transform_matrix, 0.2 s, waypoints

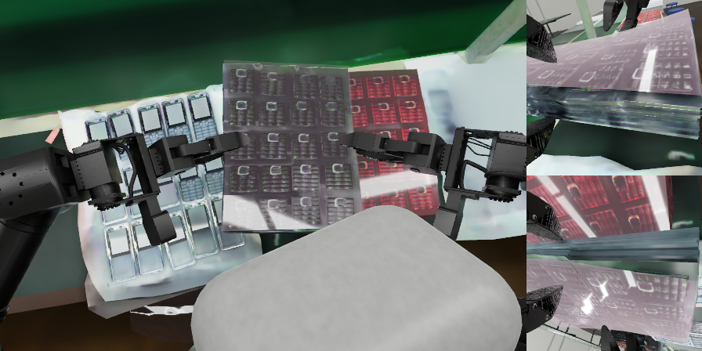R 339 -159 215, 41 71 -57, 8 59 80, 58. L 370 50 218, 22 -79 -57, 7 59 -80, 68. Camera 152 33 882, 22 -3 -97, -15 -99 0
right matrix: -0.908 0.083 0.411 0.339 0.377 0.590 0.714 -0.159 -0.183 0.803 -0.567 0.215; gripper: 0.058
left matrix: -0.974 0.070 0.217 0.370 -0.135 0.592 -0.795 0.050 -0.185 -0.803 -0.567 0.218; gripper: 0.068

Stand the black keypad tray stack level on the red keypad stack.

right matrix: -0.907 0.072 0.414 0.340 0.378 0.571 0.728 -0.168 -0.184 0.817 -0.546 0.223; gripper: 0.056
left matrix: -0.975 0.075 0.210 0.367 -0.131 0.570 -0.811 0.030 -0.180 -0.818 -0.546 0.224; gripper: 0.064
